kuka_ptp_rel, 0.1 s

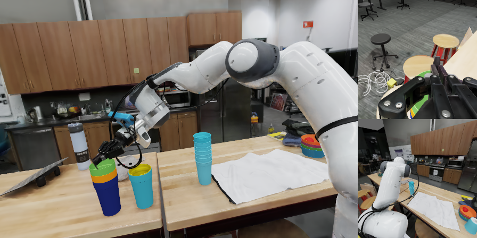R joints 18 38 23 -88 61 112 62, 440 599 220, -52 79 -34, 84 55 0, 8. Camera -215 454 491, 94 -24 -24, -27 -96 -9

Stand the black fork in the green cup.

PTP_REL {A1 -0.03, A2 -0.04, A3 0.03, A4 -0.18, A5 0.05, A6 0.06, A7 -0.12}
GRIP(0.0)
